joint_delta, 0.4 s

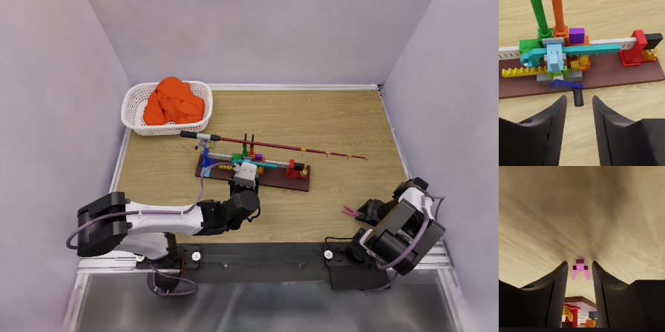R joints -45 67 27 -51 -8 74, 133 -353 15, 8 13 -99, -87 49 -1, 28. L joints -74 72 31 11 -52 -28, 207 36 138, 91 -30 -30, -29 -95 7, 31. Camera -183 49 938, 49 -1 -87, -1 -100 1

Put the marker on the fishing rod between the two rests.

R501499497505508503501 L503460451612484624501
